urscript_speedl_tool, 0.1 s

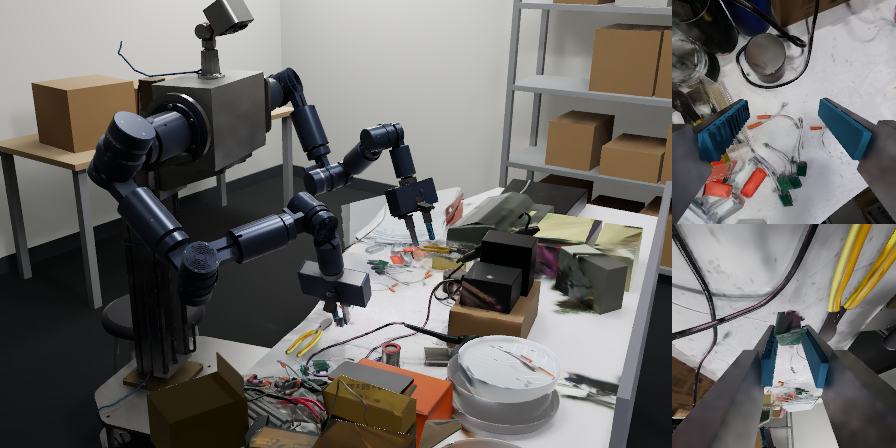R 13 819 1589, 13 91 39, -92 -4 40, 21. L 245 747 1928, 27 92 -28, -72 0 -69, 63. Camera 884, 0 34 94, 100 0 0

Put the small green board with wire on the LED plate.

speedl(in_tool([0.238, 0.028, -0.106, -0.47, 0.05, -1.02]), a=5) # right
rq_move(255) # right
speedl(in_tool([0.000, 0.000, 0.000, 0.00, 0.00, 0.00]), a=5) # left
rq_move(81) # left
